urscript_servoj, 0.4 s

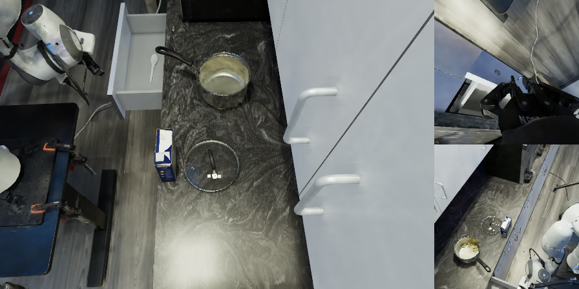R joints 36 20 6 -144 -71 181 77, 283 392 -37, 16 23 -96, -58 81 9, 28. Camera 675 -422 880, 3 45 -89, 100 -7 0
servoj([0.6303, 0.3557, 0.1064, -2.5138, -1.2471, 3.1664, 1.3476])
rq_move(174)

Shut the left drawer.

servoj([0.6955, 0.4577, 0.0384, -2.3710, -1.2938, 3.0516, 1.4075])
rq_move(175)
